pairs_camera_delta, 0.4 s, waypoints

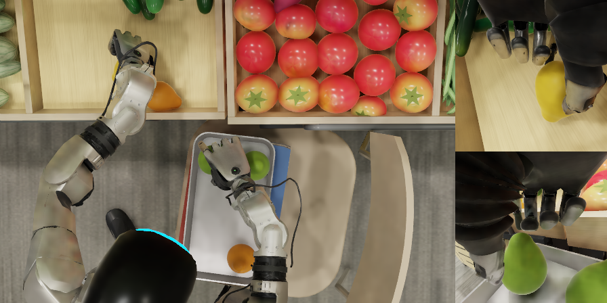R -30 22 1202, -29 8 95, 37 93 4, 63, tips -14 -71 143, -14 -152 137, 5 -90 99, 16 -92 90, 31 -98 80. L -199 -165 1187, -42 27 87, 3 -95 31, 52, tips -20 74 139, -19 142 134, -3 95 93, 11 99 86, 25 101 78. Camera 1457, -10 6 -99

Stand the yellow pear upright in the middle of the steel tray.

R: position x=+8 y=+11 z=-47 rotation rx=+6.5 ry=-10.7 rz=+11.0 grip=+3 thumb thumb_x=+0 thumb_y=-1 thumb_z=+0 index index_x=+0 index_y=+1 index_z=+0 middle middle_x=+0 middle_y=+0 middle_z=+0 | L: position x=+21 y=+40 z=-64 rotation rx=-10.0 ry=+23.5 rz=+5.6 grip=-6 thumb thumb_x=+0 thumb_y=+0 thumb_z=+0 middle middle_x=+0 middle_y=+0 middle_z=+0
